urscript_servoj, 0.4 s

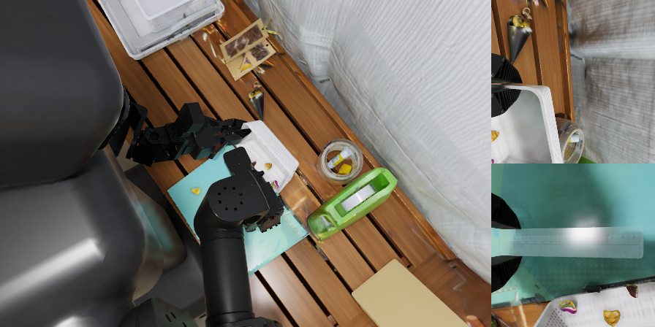R joints -13 -23 70 -96 55 70 70, 237 -120 38, -3 -9 -100, 100 -6 -2, 30. L joints 12 24 -52 -79 23 -21 34, 310 78 82, 89 -17 -43, -15 -99 7, 3. Camera 149 -207 1104, 12 20 -97, 87 -49 0
servoj([-0.2307, -0.4026, 1.2289, -1.6746, 0.9601, 1.2176, 1.2302]) # right
rq_move(174) # right
servoj([0.2059, 0.4211, -0.8996, -1.3870, 0.4093, -0.3710, 0.5875]) # left
rq_move(248) # left

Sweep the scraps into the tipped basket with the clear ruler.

servoj([-0.2371, -0.3901, 1.2000, -1.6068, 0.9343, 1.1613, 1.1708]) # right
rq_move(255) # right
rq_move(255) # left
